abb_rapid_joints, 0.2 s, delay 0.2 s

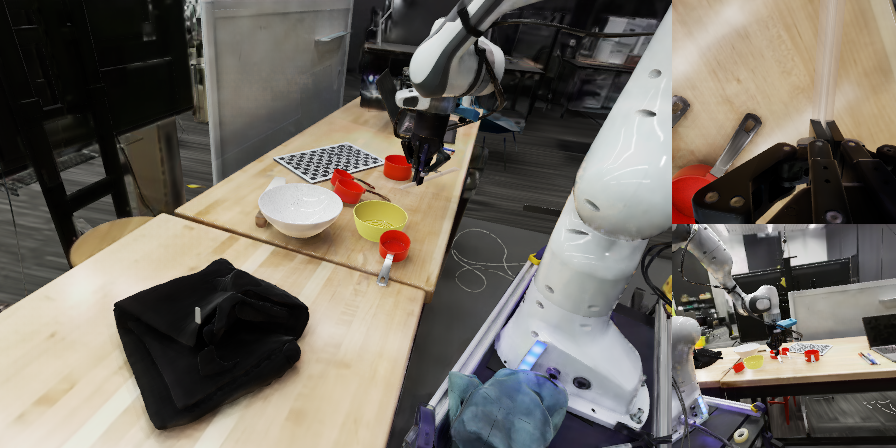R joints 1 -6 -34 -149 -4 145 -108, 371 -232 83, 1 0 -100, -98 20 -1, 6. Camera 35 587 469, 48 -70 -53, -79 -61 8
MoveAbsJ [0.8,-5.6,-33.6,-148.7,-4.2,144.7,-107.9], vmax, fine, tool0;
g_MoveTo 6.3;

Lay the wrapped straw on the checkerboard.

MoveAbsJ [0.3,-7.8,-33.7,-149.3,-7.0,143.1,-105.4], vmax, fine, tool0;
g_MoveTo 0.0;
